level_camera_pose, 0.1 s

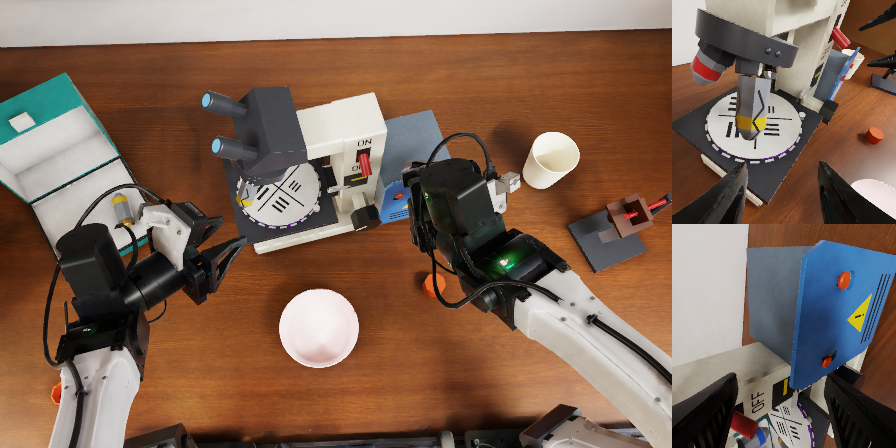R 119 693 334, -20 63 75, 20 77 -60, 57. L -140 709 266, 69 32 65, 72 -18 -67, 46. Camera 888, 1 93 37, 100 -1 0
R530673334480563575520577440057 L465677317569532565572482433046

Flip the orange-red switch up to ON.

R526672332478550584517586453058 L463675325579530554560485421046
